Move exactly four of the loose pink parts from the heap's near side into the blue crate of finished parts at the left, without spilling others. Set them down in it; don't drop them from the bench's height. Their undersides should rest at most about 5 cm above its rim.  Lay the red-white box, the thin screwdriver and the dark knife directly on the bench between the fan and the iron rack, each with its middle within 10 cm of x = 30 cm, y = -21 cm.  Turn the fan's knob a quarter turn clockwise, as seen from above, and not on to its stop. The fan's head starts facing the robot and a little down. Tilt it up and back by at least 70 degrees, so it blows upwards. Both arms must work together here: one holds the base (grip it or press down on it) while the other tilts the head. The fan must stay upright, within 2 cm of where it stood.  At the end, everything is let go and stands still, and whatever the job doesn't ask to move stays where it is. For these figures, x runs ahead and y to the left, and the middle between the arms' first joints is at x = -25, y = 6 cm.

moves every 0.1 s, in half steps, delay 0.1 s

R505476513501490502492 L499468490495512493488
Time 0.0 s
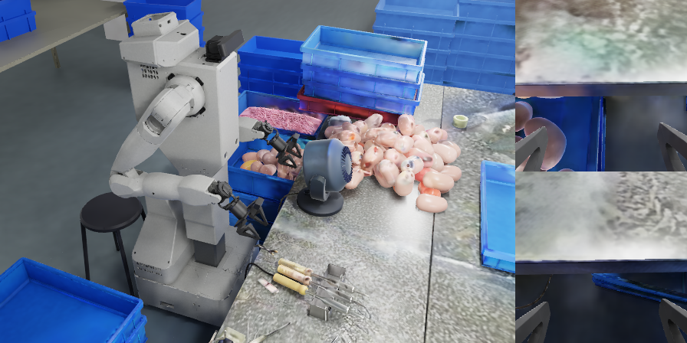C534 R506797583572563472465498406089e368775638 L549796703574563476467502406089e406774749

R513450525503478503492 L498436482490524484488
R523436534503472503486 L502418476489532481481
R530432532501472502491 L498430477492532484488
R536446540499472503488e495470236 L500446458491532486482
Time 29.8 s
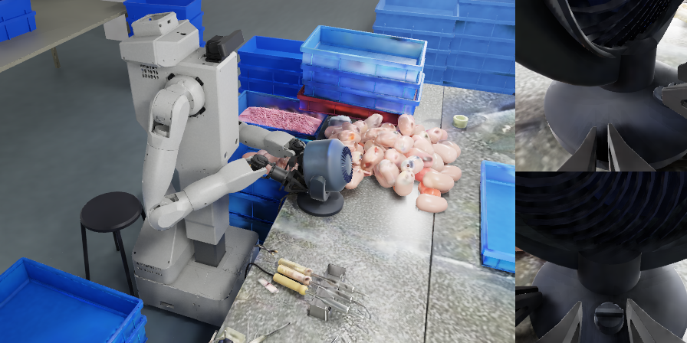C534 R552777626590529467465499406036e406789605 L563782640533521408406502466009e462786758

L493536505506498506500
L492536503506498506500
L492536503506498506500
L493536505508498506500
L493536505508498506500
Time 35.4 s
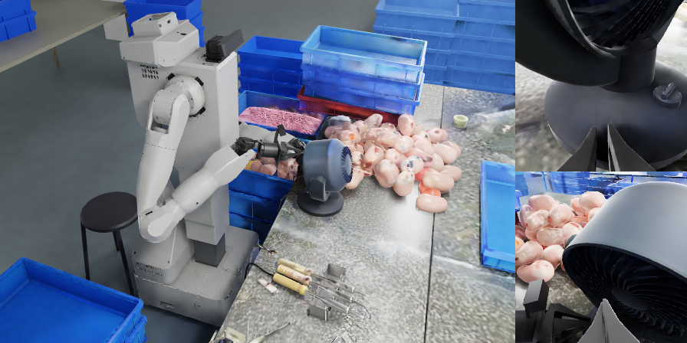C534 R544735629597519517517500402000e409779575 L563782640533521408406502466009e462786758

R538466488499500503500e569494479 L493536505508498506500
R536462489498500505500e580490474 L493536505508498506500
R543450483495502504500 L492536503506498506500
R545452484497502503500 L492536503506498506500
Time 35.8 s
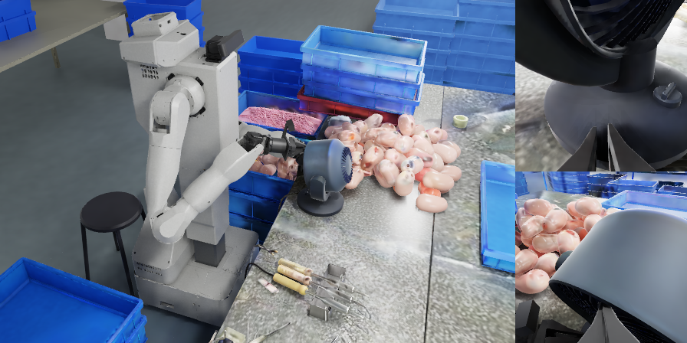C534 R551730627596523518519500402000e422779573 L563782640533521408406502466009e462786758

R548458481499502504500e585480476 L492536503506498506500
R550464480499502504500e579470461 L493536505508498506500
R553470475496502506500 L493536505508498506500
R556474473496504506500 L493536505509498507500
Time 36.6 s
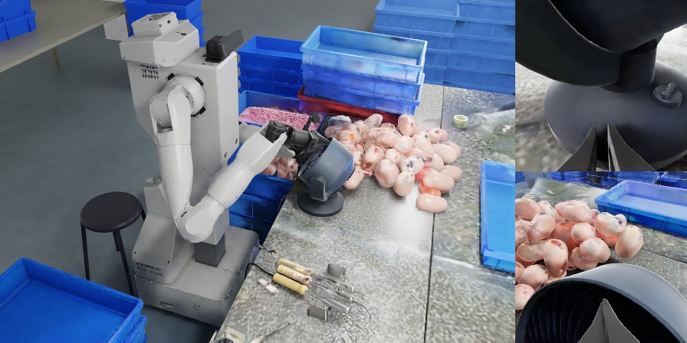C534 R569721621593533518519501402000e448770564 L563782640533521408406502466009e462786758

R531508487498504505500e523464462 L493536505509498507500
R533512486498502507500e522454450 L493536505509498507500
R521508486496500506500 L493536505506498506500
R517506483 L492536503506498506500
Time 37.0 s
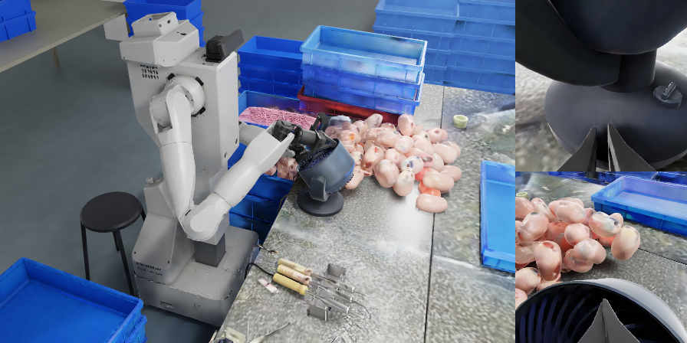C534 R574722619592536518519500402000e452764558 L563782640534521408406502466009e462786758

R519510487e506464464 L492536503506500506500
R519512489499502503500e508452452 L493536505508500506500
R516512486496500506500 L493536505508498506500
R515506484 L493534505506498506500
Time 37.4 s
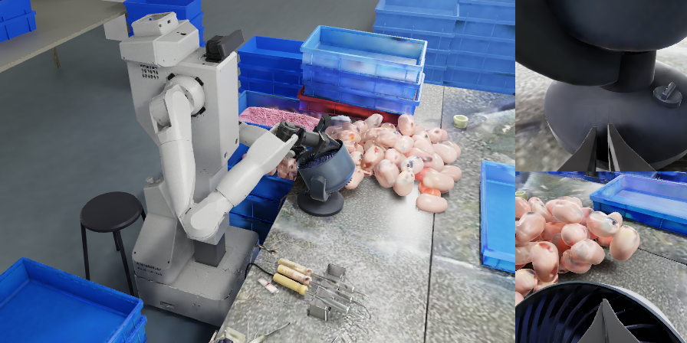C534 R577722618592536517518501402000e454758552 L563782640534521408406502466009e462786758

R516512490497502503500e508464469 L492534503506498506500
R514512493e509452459 L491536503508498506500
R507510491 L493536505508498506500
R505500490 L493536505508498506500
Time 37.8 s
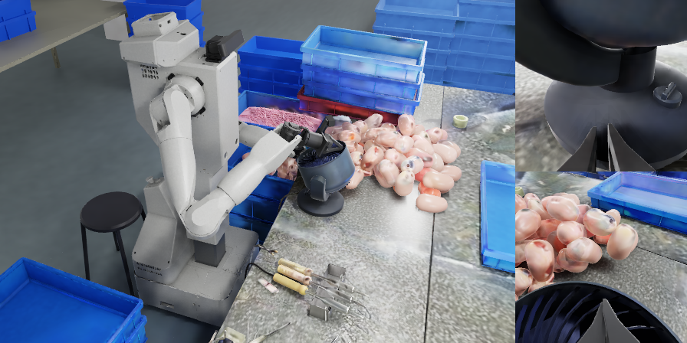C534 R580724616591538517518500402000e455753547 L563782640534521408406502466009e462786758

R501504497 L493536505506498506500
R500504500 L491536503507498508500
R500504500 L492536503508498506500
R502504499 L493536505508498506500
R500504500 L491536505508498506500
L491536505508498506500
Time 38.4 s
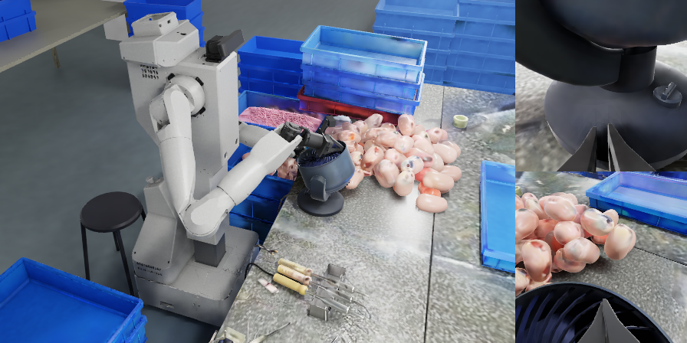C534 R580724616591538516518500402000e455751546 L563782640534521408406502466009e462786758

L493536505509498507500
R483470489 L487512522509496507500
R465440479501500502500 L481488536509496507500
R455450457498500505500e473440444 L477470553509484507512
R454472444496500506500e453424428 L479462561509472507512
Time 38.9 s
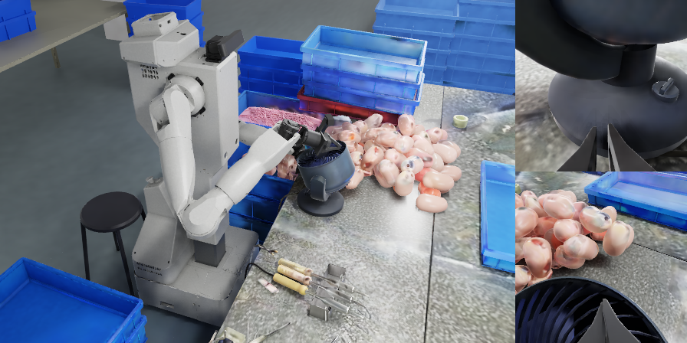C534 R576720613590541516517501402000e454749544 L563780644536526411407501463011e460786760

R469492449496502506500e455426433 L477478538506480506507
R470500441496502508500e447430440 L474484535505478509512
R466508442497500510500 L482476551510468509512
R476502458498500505500 L484480540506476504507
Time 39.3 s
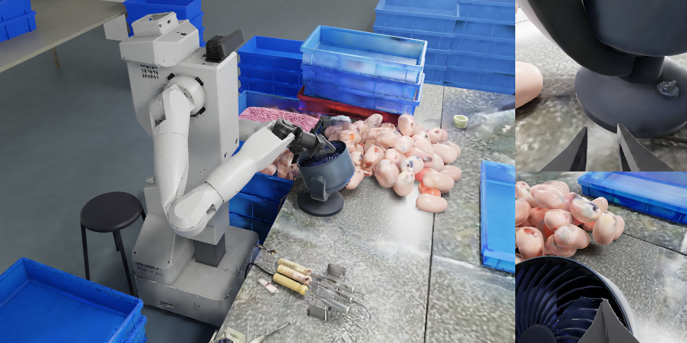C534 R570720604587546515517500401000e445737533 L561773654550533420415500447027e452785761

R476504456496500506500e452442462 L483482536505478507512
R467512456499498509500e443432459 L494482553510468509512
R458516436496500512500e425422457 L503470567509460507517
R461502416494504508500 L507474561505462509512
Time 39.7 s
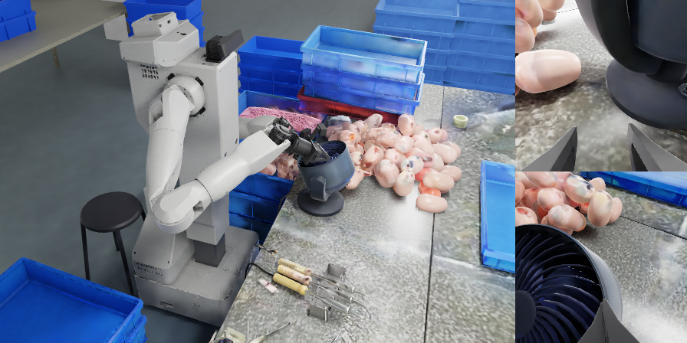C534 R564724596584553516518501402000e436728527 L561767663564538433428501431043e443786757

R461508427497502510500 L520484563506462511516
R460514436498502511500 L532490565505462509510
R459524438498504513514 L538492559505464507513e519506487
R459524438498506513506 L544492557503466508509e569496567
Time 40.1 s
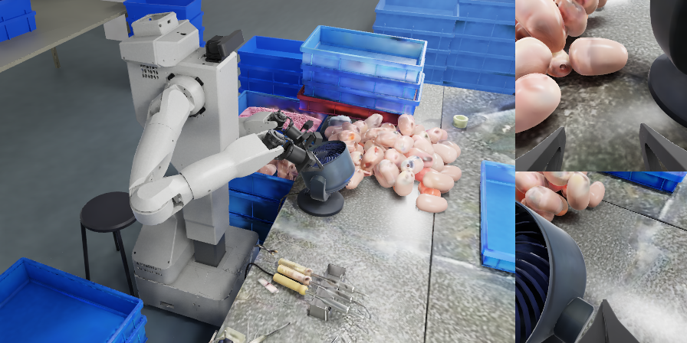C534 R557726582580558513516500401001e422716521 L566765676577545454448500414061e439787748

R459522438500508513505 L549490555506470504512
R459522438500510513500e442440491 L561488569510466503508e599488581
R459526438500512513500 L560490568508466506512e588492551
R459522438500514513500 L558490560506468506509e573498520
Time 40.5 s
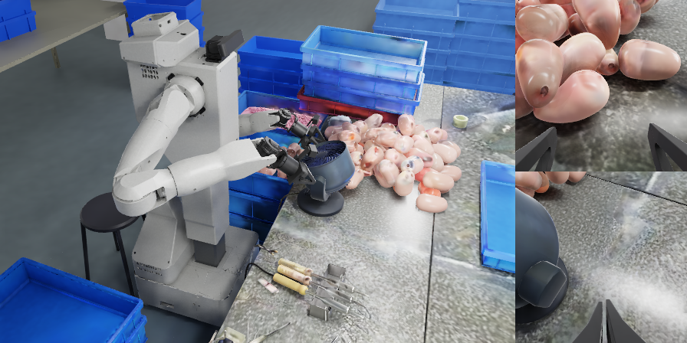C534 R550731572575565509511501401003e412708520 L573763685582548470466500406074e449786757

R462516441501516510506 L556488556507468502512
R458524443502518512506 L551490554505470502508
R457530445503520514506 L529496528501482504505
R457532445503522514500 L512494509
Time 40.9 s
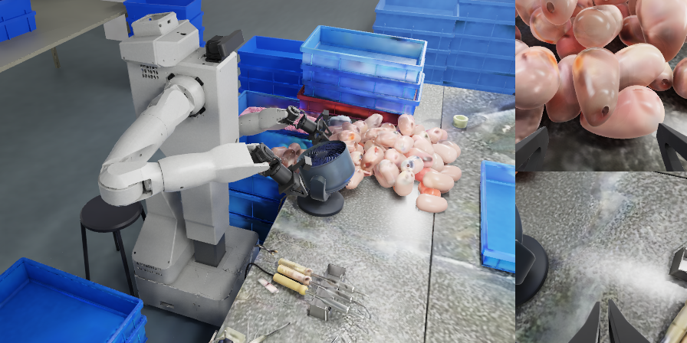C534 R541737560569572501498503400007e403698519 L584762698585553492489504401088e462787758

R456534448503524514506
R456534448505526513505
R456534450505526513507
R458534449503526514506
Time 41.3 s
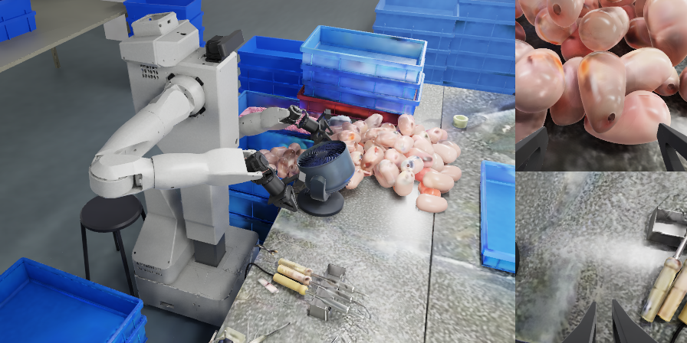C534 R532744550561579492481505402013e397692520 L585762698585553494490504401088e464787757

R456534450505526513508
R457534452504526511505
R456534450502526512507
R459534451505526513505
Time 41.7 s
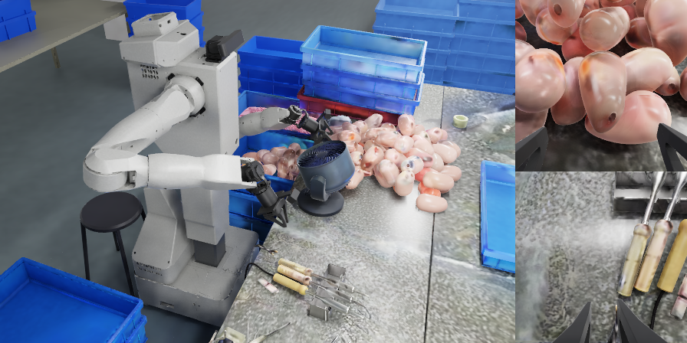C534 R525751541552584485464505407021e393688521 L585762698585553494490504401088e464787757

R459534451505526513507
R458534449505528513505
R457534452505528513508
R459534451504526511506
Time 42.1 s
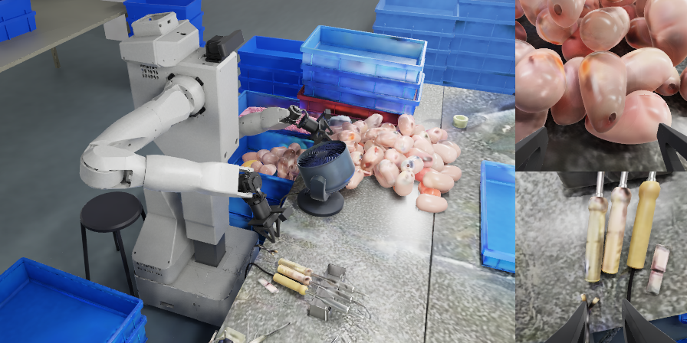C534 R515759530539590478445503417029e391685522 L585762698585553494491504401088e464787757

R460536453504526511507
R459538451505526513505
R473542461503520509505
R487542471502512506500
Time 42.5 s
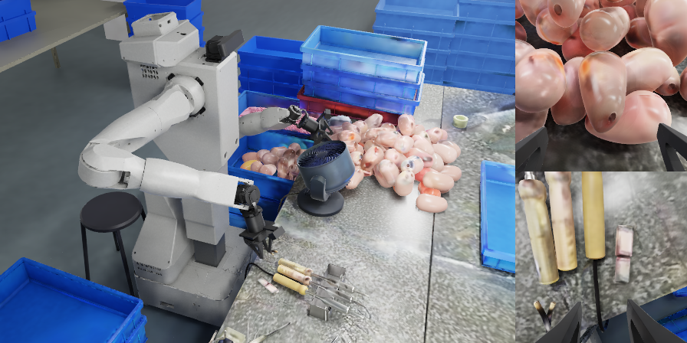C534 R507767520526593475431500428037e390685522 L585762698585553494490504401088e464787757

R494538483501508504500
R499524496
R504518501
R508518499
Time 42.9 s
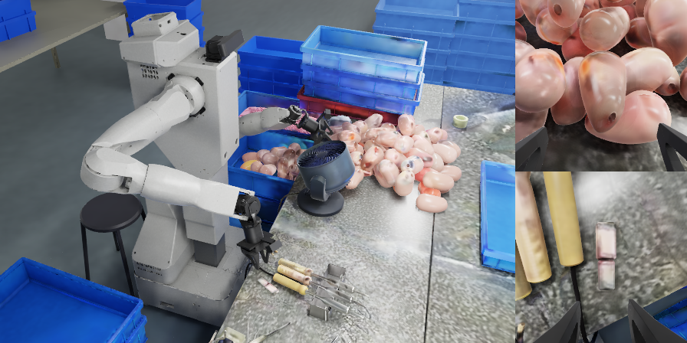C534 R504774517522594474427498432038e391687522 L585762698585553494490504401088e464787757

R509520497
R507518502
R508514504
R507512502
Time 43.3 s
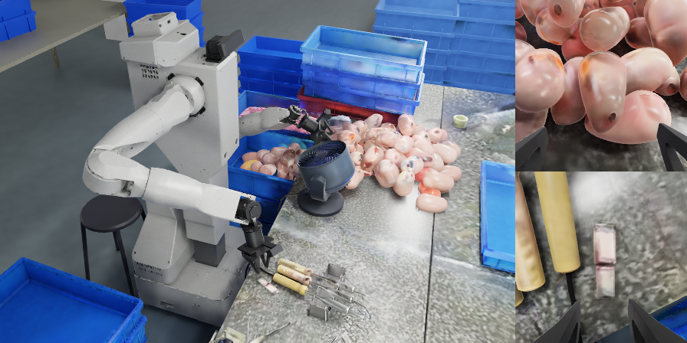C534 R505778516521594474427498432038e392690521 L585762698585553494490504401088e464787757

R506512500
R506512500
R507508502
R506502504
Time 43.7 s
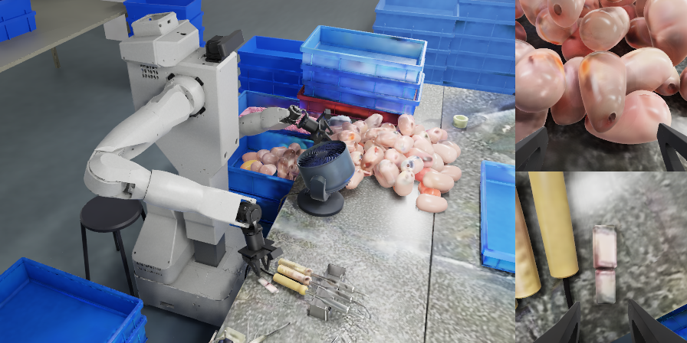C534 R505780515521594474427498432038e393691521 L585762698585553494490504401088e464787757

R506498504
R505496502
R505496502
R505496502
R504496501
R503498501
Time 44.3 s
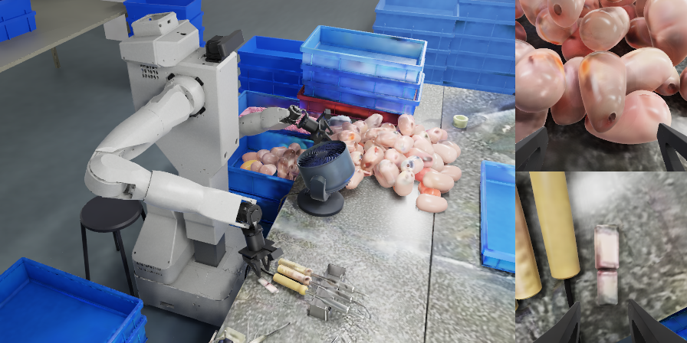C534 R506781515521594474427498432038e393691521 L585762698585553494490504401088e464787757

hold
R503504497
R502510495
R502512495
R502512495500498500500
R502514495
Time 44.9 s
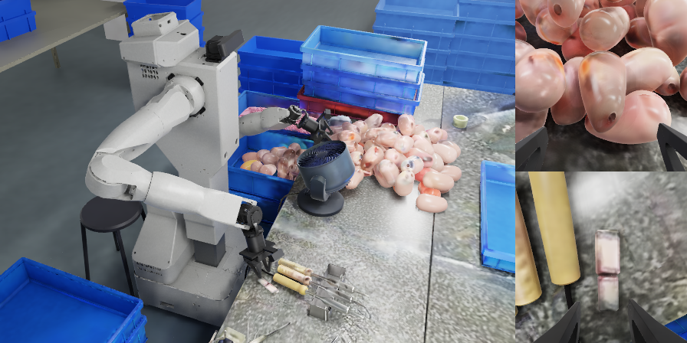C534 R506782515522594474427499432038e393692521 L585762698585553494490504401088e464787757

R501514496
R499516498
R499518498
R499516498
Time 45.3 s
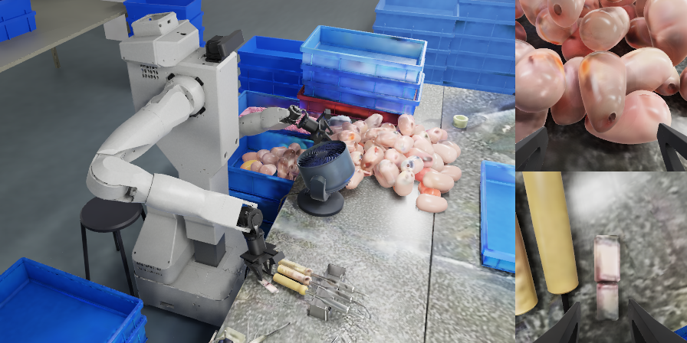C534 R507784513523594473427499432038e394693521 L585762698585553494490504401088e464787757

R498516501
R498516501
R498516501
R498516501
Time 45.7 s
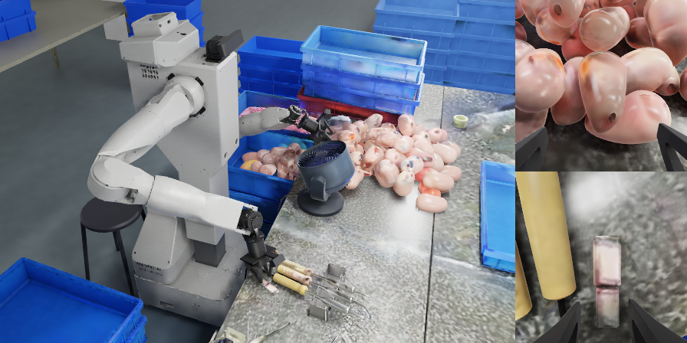C534 R507786513523594474427499431038e394695521 L585762698585553494490504401088e464787757

R499516503
R499516503
R498518501
R498518501
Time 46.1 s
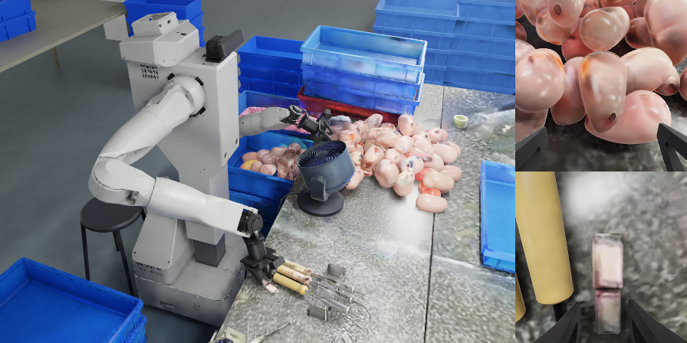C534 R507788513523594474427498431038e395696521 L585762698585553494490504401088e464787757

R498514501
R500500500
hold
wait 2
R500502500500500500473
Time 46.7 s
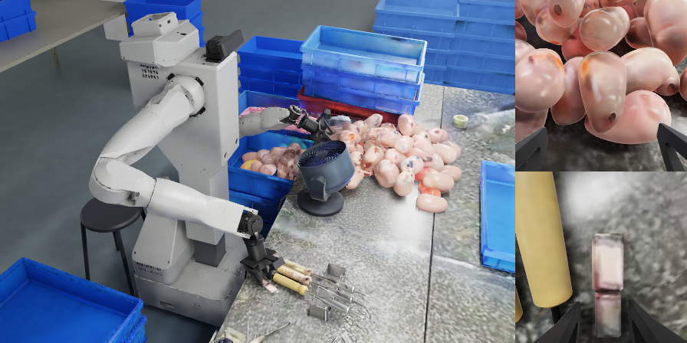C534 R507789513523594474427498431038e395696521 L585762698585553494490504401088e464787757

R500502500500500500473
R497502499500500500484
R497502499500500500491
R497500499500500500491
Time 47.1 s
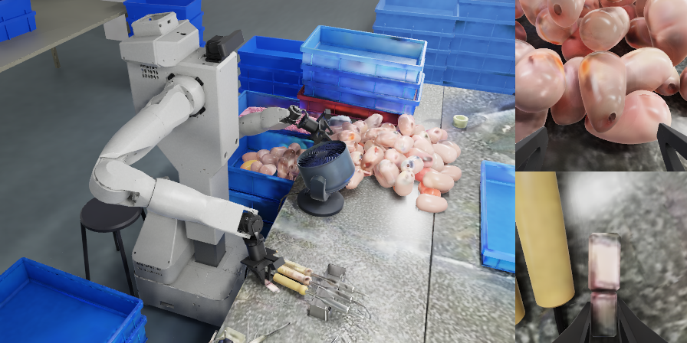C534 R507789513523594474428499431021e395696521 L585762698585553494490504401088e464787757

R497502499500500500491
R497468499
R500434500
R501408496
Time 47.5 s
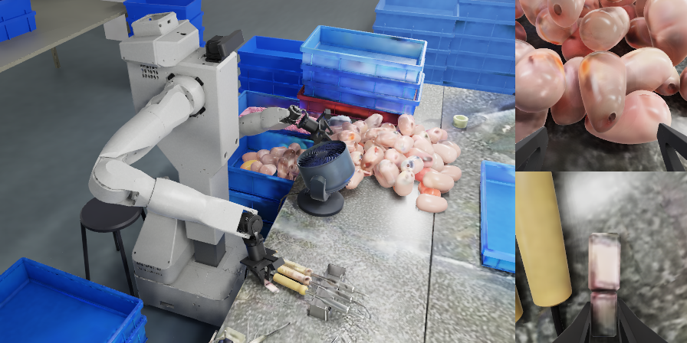C534 R506788513522594475427498432021e395695521 L585762698585553494490504401088e464787757

R511394494
R507432495
R500474500
R499496504
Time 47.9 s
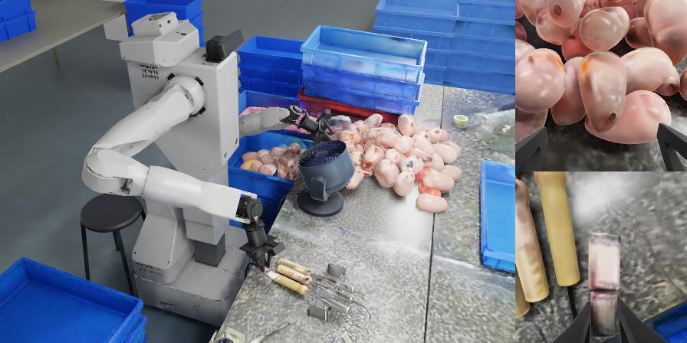C534 R507772511523593473427499432021e392688521 L585762698585553494490504401088e464787757

R500500506
R502498506
R502498506
R501498504
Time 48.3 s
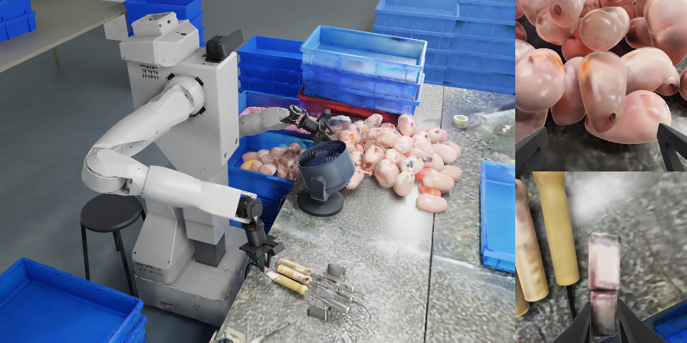C534 R507773512523593473427499432021e392688521 L585762698585553494490504401088e464787757

hold
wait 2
R511490517500484500490
R520480538501466502490
R528476554500460500490
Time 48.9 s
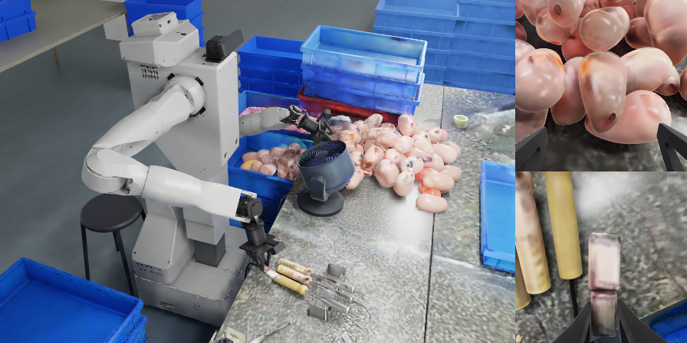C534 R507773513523594475429498429021e392688521 L585762698585553494490504401088e464787757

R533474556499462498490
R534482564499468498490
R533490569501472497490
R535496573502476499490
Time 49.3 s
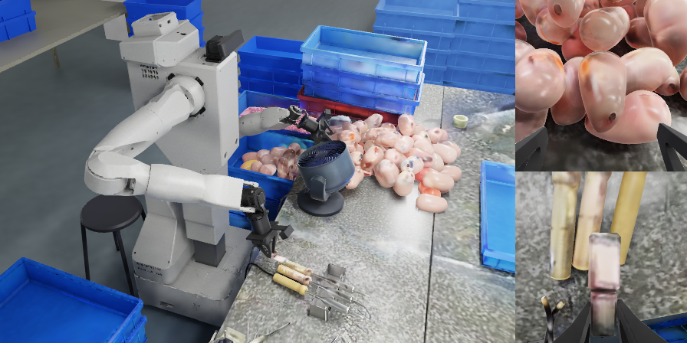C534 R513769526528594482452498412021e394691521 L585762698585553494490504401088e464787757

R534500571502480499490
R536500572499484498490
R533502573499486498490
R533504575501486497490
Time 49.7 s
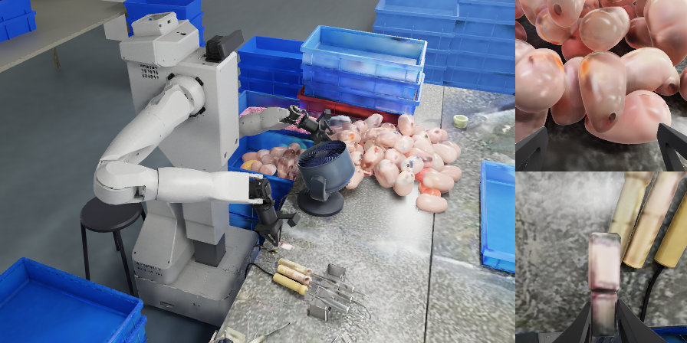C534 R518770540530595486464498407021e399699520 L585762698585553494490504401088e464787757

R533504573501488497490
R534504571501488497490
R533504575502486499490
R533504575502486499490
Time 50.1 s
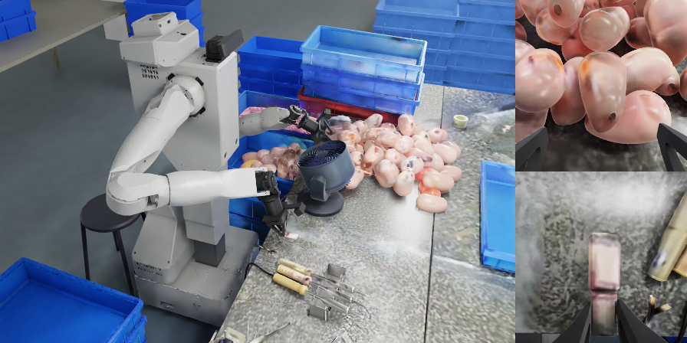C534 R524771553531594489472498404021e407707520 L585762698585553494490504401088e464787757

R535500574499486498490
R543500572498488494490e571490491
R548510581498488494490e583492494
R545532579498488494490e583502496
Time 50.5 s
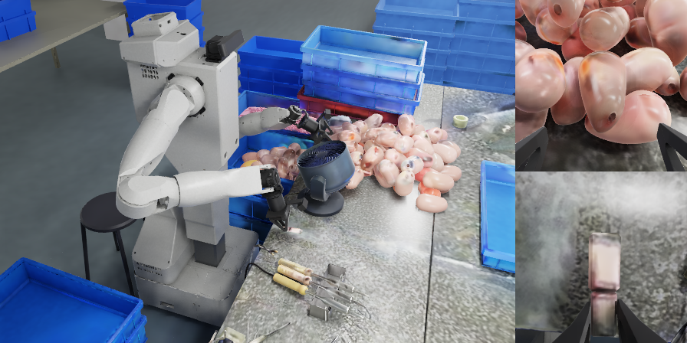C534 R526774561530595492477499403021e412710520 L585762698585553494490504401088e464787757

R540548577499490496490e578510500
R537550563499492496490e568512501
R530530542499494496490e551504501
R525514517
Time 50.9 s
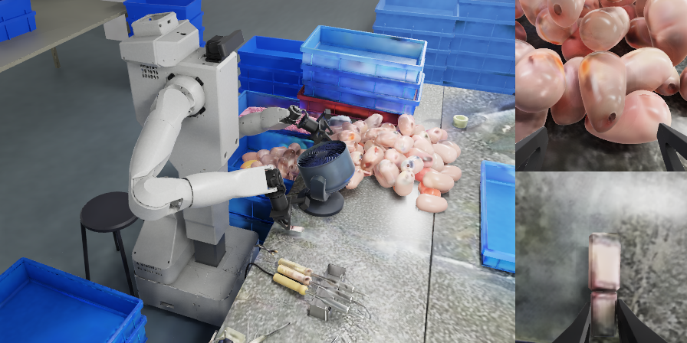C534 R529781571530595493481499402021e421711520 L585762698585553494490504401088e464787757

R520506495498500494490
R510516492
R504518501
R499516504e508492497
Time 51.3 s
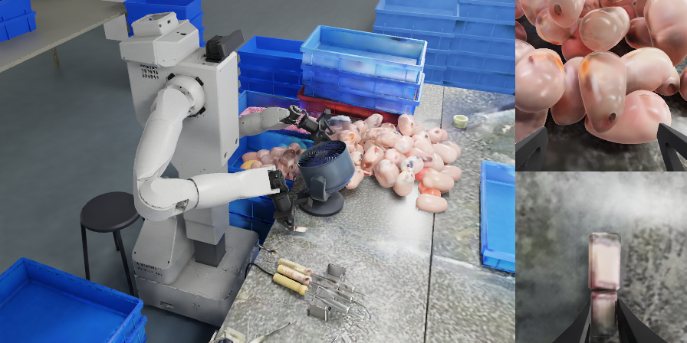C534 R532784573533594492483498401021e426712520 L585762698585553494490504401088e464787757

R501516502e508488497
R509508495
R516496492
R508506497
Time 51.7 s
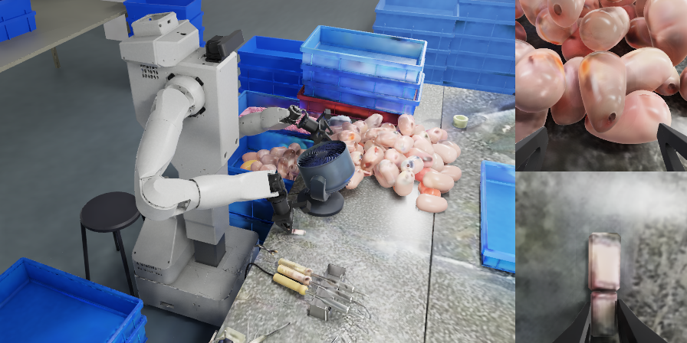C534 R531788574531595493483498401021e427711520 L585762698585553494490504401088e464787757

R504508499
R504506499501502497518
R502504499502502499518
R501502497500500500514e504492499
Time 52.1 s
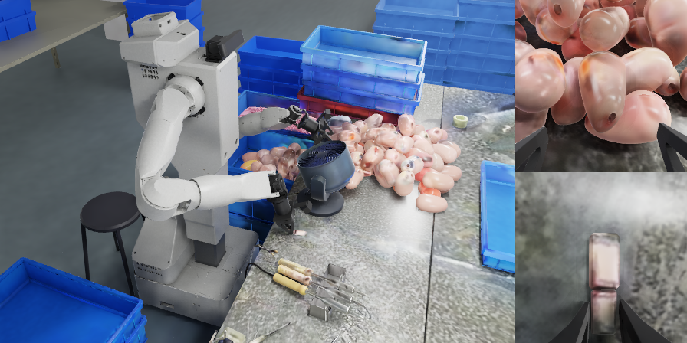C534 R532788574533594493483498402030e427711520 L585762698585553494490504401088e464787757

hold
R506498498
R506498498
hold
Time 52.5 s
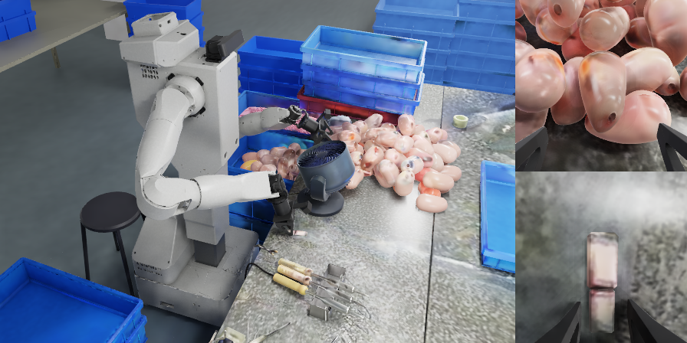C534 R532789574532594493483498401037e427711520 L585762698585553494490504401088e464787757

hold
hold
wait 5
R499462496
R498424494
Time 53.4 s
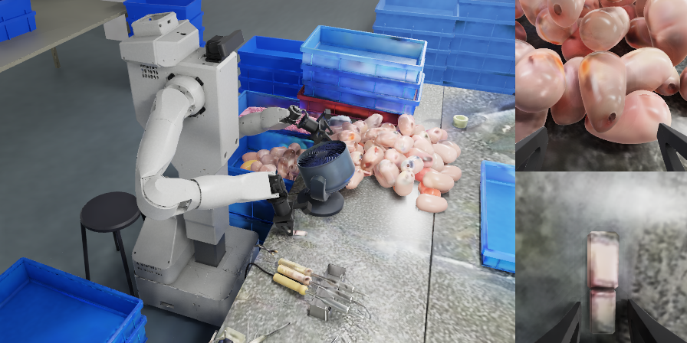C534 R532789574532595493483499402037e427710520 L585762698585553494490504401088e464787757

R497410467
R498416446498500494500
R487452428498502494500
R482474419
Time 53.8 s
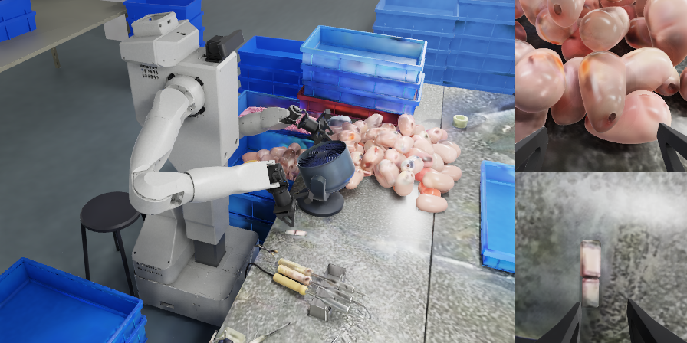C534 R532774569535594494483500401037e422705519 L585762698585553494490504401088e464787757

R484492444
R487490441497502499500
R488488438
R487490447499500498500
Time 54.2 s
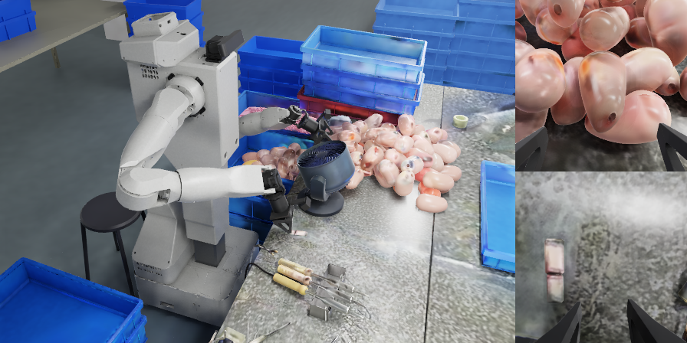C534 R529772558535593494483500401037e413701518 L585762698585553494490504401088e464787757

R488488432497504497500
R488486432499500496500
R489488446
R485488435495502498500
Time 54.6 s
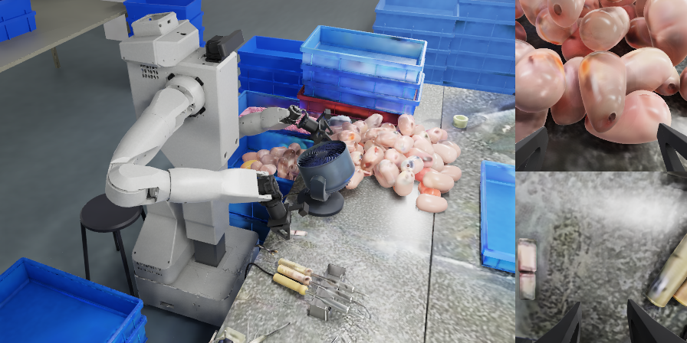C534 R527771547537593494483501401037e406698519 L585762698585553494490504401088e464787757

R486486433
R488488449
R486488437497500497500
R485490433499494496500
